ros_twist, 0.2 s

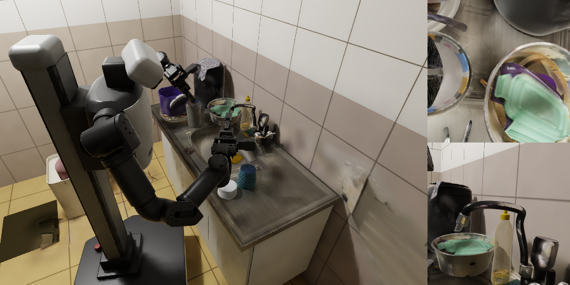R 452 166 246, 31 95 -11, 4 -12 -99, 92. L 298 551 161, 44 20 -88, 41 -91 -1, 5. Camera 228 -883 936, 11 79 -60, 99 -13 0

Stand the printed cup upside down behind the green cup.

right_twist: {linear: {x: 0.000, y: 0.000, z: 0.000}, angular: {x: 0.00, y: 0.00, z: 0.00}}
right_gripper: {position: 0.092}
left_twist: {linear: {x: 0.018, y: 0.006, z: -0.052}, angular: {x: 0.01, y: -0.01, z: 0.00}}
left_gripper: {position: 0.000}
